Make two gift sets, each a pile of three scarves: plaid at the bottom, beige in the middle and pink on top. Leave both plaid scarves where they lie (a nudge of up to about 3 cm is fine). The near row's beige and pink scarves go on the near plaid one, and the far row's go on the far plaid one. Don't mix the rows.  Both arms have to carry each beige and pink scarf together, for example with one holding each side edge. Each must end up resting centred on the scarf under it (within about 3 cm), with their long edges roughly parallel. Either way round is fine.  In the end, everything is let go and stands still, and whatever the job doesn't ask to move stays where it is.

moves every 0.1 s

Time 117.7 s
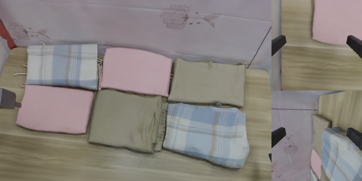C565 R601705303504538593500593462093e568670168 L402703330502596528600499496092e392686273

R493500502499497498460 L505500501500500500460
R487502503497495495460 L508500503501501500460
R475503507494490490460 L517500504502502499460
R464503509492486486460 L525501506502502498460
R458503511492484484465 L530502507502502497466
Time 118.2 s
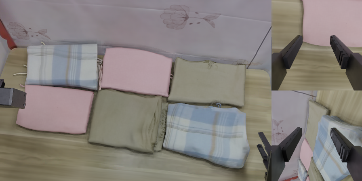C565 R588706307494547588522587455037e565675175 L411704331506595530600496493036e397687273

R455504513491483483478 L532502507503502497479
R454503514490482483491 L533502507503503498492
R454502514490482483500 L533502507502503498500
R455502514491483483500 L533501508503502497500
R455502513491483483500 L533501508503502497500
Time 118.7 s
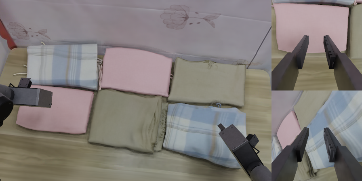C565 R562707316485567573561564454023e556685199 L430706334513593533599490489022e406688272

R454502513491482483500 L533502507502503497500
R454502514491482484500 L534502507503503497500
R455502514490483484500 L534502507503502498500
R455501514490482483500 L533502507502502498500
R454502514491482483500e491495554 L533502508503503497500
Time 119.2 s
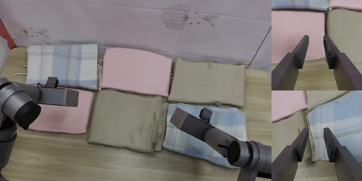C565 R536709324486584552590533471023e546685227 L450707337521591536597484484022e414689270

R454502513491482483500e494492554 L533502508503503497500
R463511511492485486500 L528511506502502498500
R470519511494489489500 L524519504502502498500
R484521505497494494500 L513521502
R496519501e512508503 L504519501
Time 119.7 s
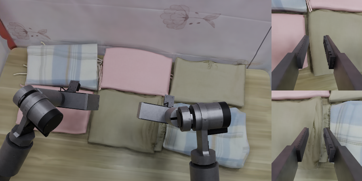C565 R520716330492591541598514488023e545681243 L463715339527589537596479480022e417691266

R500512499e512508503 L500510500
R503504500 L498502500
R502501499 L498499501
R501501499 L498499501
R501502499 L499499501
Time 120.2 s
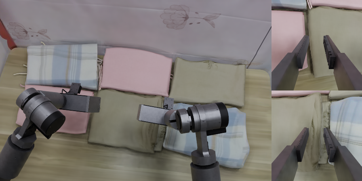C565 R521718330493591540598513488023e547683244 L463717338526589537596480480022e417692264

hold
hold
hold
R501503500497499500500 L500509501
R501507500494499500500 L501518501500499501500
R502509500492499500500 L501527499
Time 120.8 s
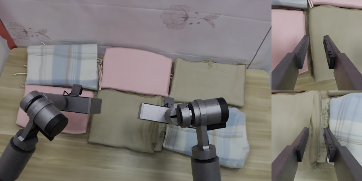C565 R521721329493594534599512488023e548682247 L464722339525589538596481481022e416693262

R502511500490498501500 L502533499
R502511500491498501500e509498521 L501533499500499500500
R501511500493498500500e510499518 L502529500
R501512501496499500500 L502521499
R500511500 L501514499
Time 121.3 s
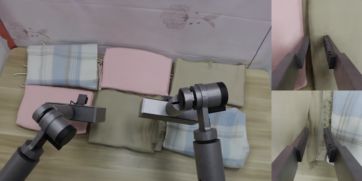C565 R521726329490597522599513490023e550681254 L465736339525589538596481481022e413695255

R500506500 L500507500500499500477
L500501500500499500477
L500500500500500500488
L500500500500500500491
L500500500500500500491
L500500500500500500491
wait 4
R500500499 L500493499
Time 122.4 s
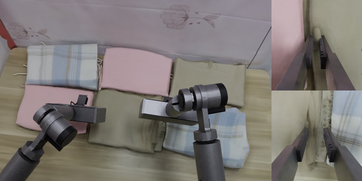C565 R521727329490597522599513490023e550681254 L465737339524589538597481483009e413696255

L500485499
R499501500 L492486501
R499503500 L482489502
R498514499 L485494501
R497524499 L491499501
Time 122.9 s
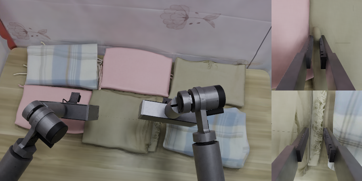C565 R520731329490597522599513490023e551682253 L460732338525589538597481483009e411695256

R498522499 L497500501
R498517500e507505499
R495512500e505502501
R493509500
R495507501
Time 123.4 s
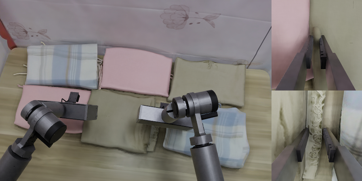C565 R519739330491597522599512489022e553684252 L459732339524589538597481482009e411695256

R498507500
R499504499500500500479
R499501500500500500479
R500501500500499500489
R500501499499499500492
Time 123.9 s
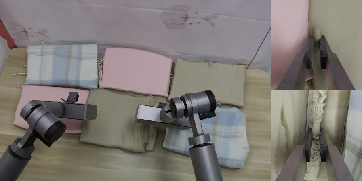C565 R518740331490597523599513489010e553683252 L458732339524589538597481483009e410695256

R499501498499500500492
R499501499500500500492
hold
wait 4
R499492499 L500492500
R498485499 L501484500500501500491
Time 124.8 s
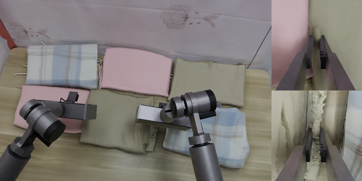C565 R518739330490597522599513488010e552683252 L459730338524590537597481482009e411695258

R500470499 L505471500
R502458499 L509460500
R512452498 L519459499500501499491
R521448497500499499492 L526461498500501498491
R532452496500499498492 L534467497501500497491
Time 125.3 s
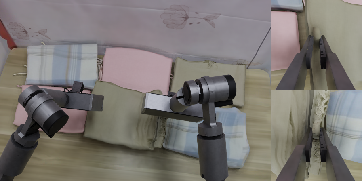C565 R525714328491597521599512489010e552679259 L468711337526589536596479481009e421690267

R540457494500500497492e515495525 L540473496501500496491
R548470493499500496492e523501522 L548481494500501495491
R555481493499500496492 L554488493500501495491
R558491491499501497492 L557494492501501495491
R559498491499501497492 L558498493501500495491
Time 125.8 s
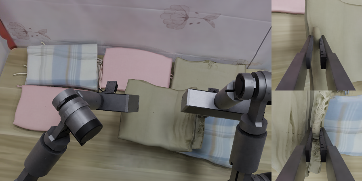C565 R553702323497598520599506488010e565681267 L496703332535586537594471480009e437685267

R560501491499501496492 L559501492500500495491
R560502491499501496492 L559501492500501495491
R555508491499501497492 L552510493500501496491
R549514492500501497492 L546519494500501496491
R536518494 L533523495500501497491
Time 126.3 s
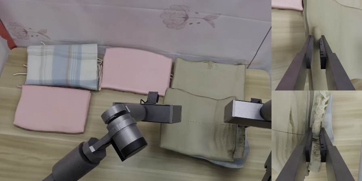C565 R581707317503598518599500486010e583687265 L524709327542583536590463479009e447682262

R524520495499500498492 L520525497500500498491
R515521497 L509523499
R510520498 L503521500
R506518498500500500514 L499519500501500500514
R503516499500500500514 L498516500501500500513
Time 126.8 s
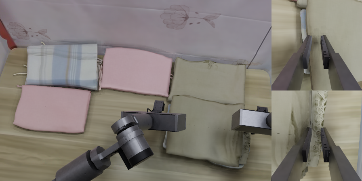C565 R588717316504598518599498486018e587691257 L528720327544582537590461479017e445684259

R501509500500500500508 L499509500500500500507
R500502499
hold
hold
hold
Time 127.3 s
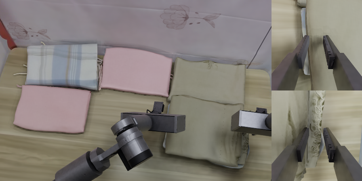C565 R588718316504598518599498486022e587692256 L528721327544582537590462479021e444685259

hold
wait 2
R500493501 L498491499
R500486502 L496482498
R502479520503500500500 L495476509500497499500
R504475537505500500500 L494472521501495498500
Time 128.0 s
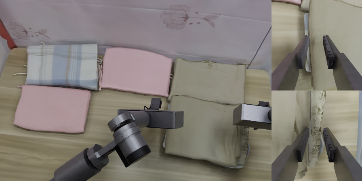C565 R588711321504598520599499486022e587689262 L526715329543582538590462481021e445683261

R506483552507500500500 L494481533502494497500
R508493562509501499500 L496494541501492496500
R509496564508501499500 L497497542501492496500
R508496564508500500500 L496496542502492497500e492489525
R508495564509500500500 L496497543502492497500e490488528
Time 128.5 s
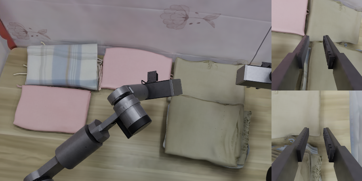C565 R594708354506594535599499485022e588680275 L525710351543578546589455494021e446677270

R508495564509500500500 L496496544503493497500
R507506553507501500500 L500508535502494497500
R506516541505501500500 L505518527501495497500
R503519520 L507520514500497499500
R501517504 L507517503e495497508
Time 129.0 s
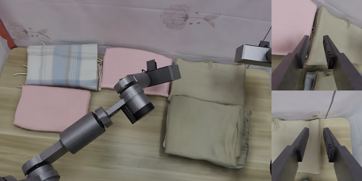C565 R598713375506590544599500485022e590676280 L527718364541576551588452501021e446673277

R500510500 L504508501e493499507
R500502500
hold
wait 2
R500509499 L503508499
R500517498501499499500 L505515498
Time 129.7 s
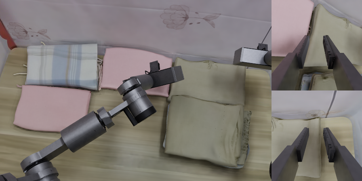C565 R598717375507590544599500485022e590677278 L529721365541575551588452501021e445672278

R501526497 L508523497501499500500
R501531496 L510530497
R501530496 L510528497e502497503
R501527497 L509524498e502494505
R501520498 L506517499
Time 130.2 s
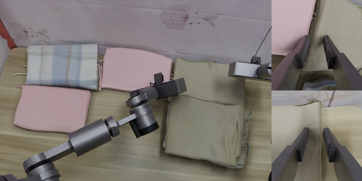C565 R598732374507589544599500485022e590682273 L533735363541575552588452501021e447672278

R500513499 L504511500
R500506500500499500478 L503505500500499500478
R500502500500499500478 L501501500500499500478
R499500500500500500488 L500500500500500500489
R500500499500500500492 L500500500500500500489
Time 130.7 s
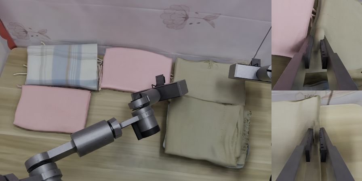C565 R599734374507589545599500485009e590683272 L534737363540575553588452501011e448670278

R501501499500500500492 L500500500500500500489
R500501500500500500492
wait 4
R499491500 L502492500
R498483500 L503483500
R492469500 L500468499
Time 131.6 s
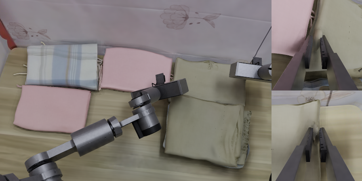C565 R598729373507589544599500485009e590682273 L533732363539576552588453502011e448670279

R487456500500500502492 L498456499499500501490
R475451498501501505492 L485452498499500503490e491496511
R465451496502501507492 L471450498499500506490e486497514
R455460495502502509492 L457460497499500509490
R447467494503502511492 L448467496499500510490
